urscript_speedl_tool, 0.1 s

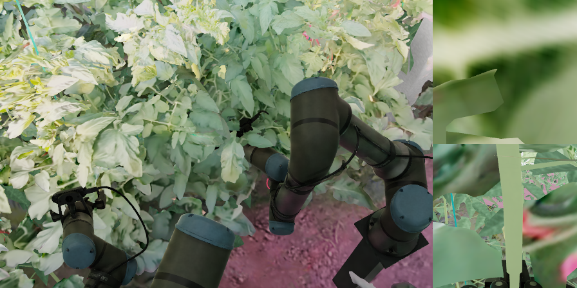R -11 1501 902, -64 31 70, 73 -2 68, 11. L -391 1401 614, -23 59 78, 96 0 28, 87. Camera 2193, 0 88 48, 100 0 0

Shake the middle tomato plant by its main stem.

speedl(in_tool([0.021, 0.013, 0.045, 0.00, 0.00, 0.00]), a=5) # right
rq_move(254) # right
speedl(in_tool([0.000, 0.000, 0.000, 0.00, 0.00, 0.00]), a=5) # left
rq_move(1) # left
